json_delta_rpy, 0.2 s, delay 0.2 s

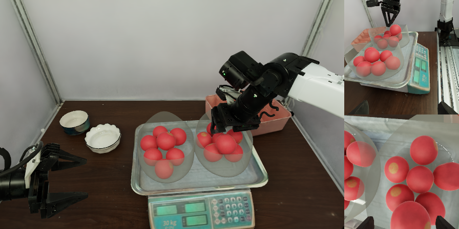R 290 -140 230, 31 25 -92, 26 -95 -17, 69. L 115 206 253, 31 -90 -30, -95 -28 -13, 79. Camera -162 14 657, 77 -1 -64, -1 -100 0

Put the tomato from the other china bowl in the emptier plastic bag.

{"right": {"position": {"x": 5.4, "y": -14.1, "z": 10.2}, "rotation": {"roll": 1.2, "pitch": -2.2, "yaw": -0.3}, "grip": 0.85}, "left": {"grip": 0.85}}
